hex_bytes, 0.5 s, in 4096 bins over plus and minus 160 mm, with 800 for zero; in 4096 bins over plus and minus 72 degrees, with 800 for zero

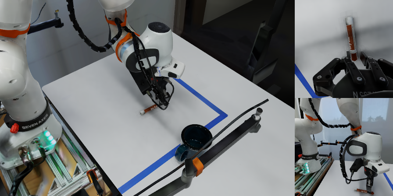R 50 769 710, 4 100 3, -38 -1 92, 34. Camera 804, 0 73 68, 100 0 0

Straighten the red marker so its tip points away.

7C28127FD7FF7FDBC79D0
